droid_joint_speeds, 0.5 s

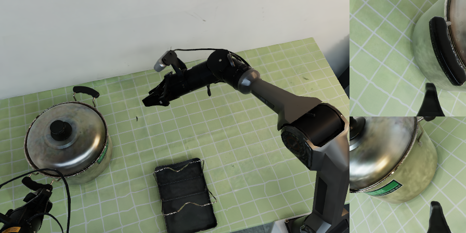R joints 21 118 -91 64 53 -58, 420 21 170, 14 81 -56, 73 -47 -50, 39. L joints 21 39 -28 -17 43 -14, 205 327 186, 66 5 -75, 52 -74 41, 43. Camera 22 52 831, 44 -11 -89, -24 -97 0

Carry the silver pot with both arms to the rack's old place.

[0.18, 0.30, -0.37, 0.24, -0.25, 0.40, 0.61, 0.25, 0.34, -0.26, -0.19, 0.27, -0.04, 0.58]
